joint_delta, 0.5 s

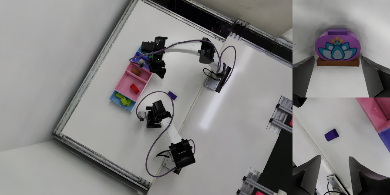R joints 18 125 112 -79 -40 -22, 337 -93 148, -22 60 -77, 54 -58 -61, 53. L joints -40 95 48 -35 -26 -68, 240 162 23, 37 25 -90, 51 -86 -3, 86. Camera 276 203 1336, 6 -10 -99, -88 -48 0

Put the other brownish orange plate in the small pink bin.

R499507498500500499499 L501500500500504502499
